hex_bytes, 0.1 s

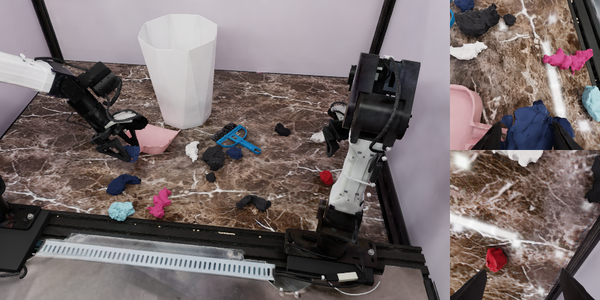R 315 691 722, -3 100 9, 98 1 20, 78. L -249 676 709, 56 81 -17, -25 -2 -97, 51. Camera 767, 0 69 72, 100 0 0

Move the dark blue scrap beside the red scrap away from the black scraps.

83584B80B8087F97C22B876E82B7938158027EC8AD
